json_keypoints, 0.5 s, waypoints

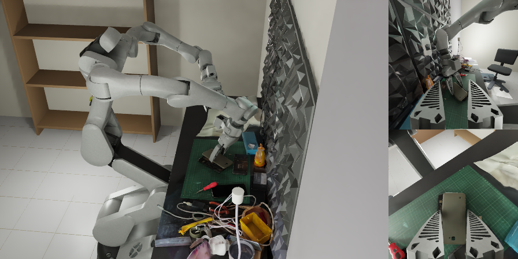R 470 -6 37, -34 16 -93, 59 80 -7, 75. L 449 137 219, 24 -91 -34, -97 -26 0, 85. Camera 525 -1549 1244, -9 82 -56, 99 11 0
{"right": {"points": [510.4, -25.4, 148.8, 442.2, -44.1, 40.9, 498.2, 32.1, 33.9]}, "left": {"points": [420.0, 245.8, 259.8, 398.9, 123.4, 218.6, 499.9, 150.7, 218.4]}}

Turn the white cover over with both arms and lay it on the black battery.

{"right": {"points": [502.5, -33.8, 143.6, 437.2, -49.7, 35.7, 485.3, 18.7, 29.1]}, "left": {"points": [420.3, 246.1, 260.0, 398.5, 123.7, 218.4, 500.7, 151.3, 218.2]}}
